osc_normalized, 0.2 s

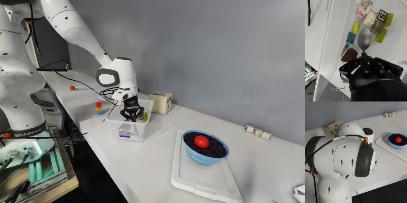R 414 -263 41, 16 0 -99, 85 -51 14, 9. Camera 63 -749 370, 67 67 -32, 71 -70 5

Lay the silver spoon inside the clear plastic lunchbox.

[0.000, 0.000, -0.037, 0.000, 0.000, 0.000, 1.00]
